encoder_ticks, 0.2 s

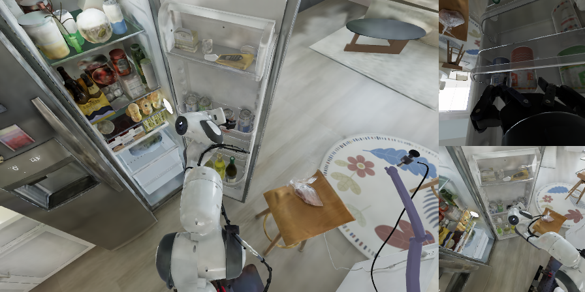R joints -16 31 -8 -77 -54 143 74, 768 -396 1164, 40 -72 -57, 88 48 1, 82. Camera 119 -88 1926, 54 -22 -81, -38 -93 0
1865,2404,1961,1168,1437,3679,2884,82

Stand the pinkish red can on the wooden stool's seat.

1852,2421,1972,1191,1456,3680,2852,82
